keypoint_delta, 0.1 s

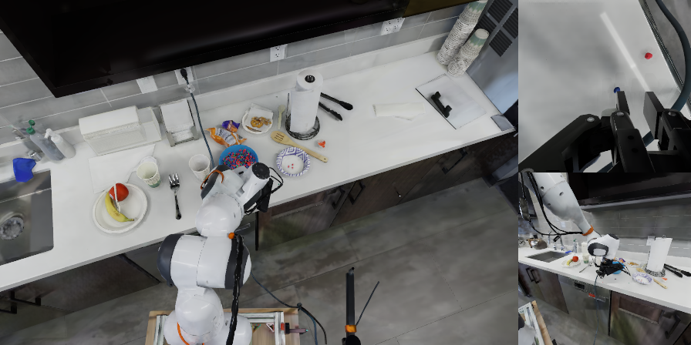R -98 1323 552, -31 95 5, -22 -2 -98, 20. Camera 1360, 0 88 47, 100 0 0

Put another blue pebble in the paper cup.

R499505508494498504495499504
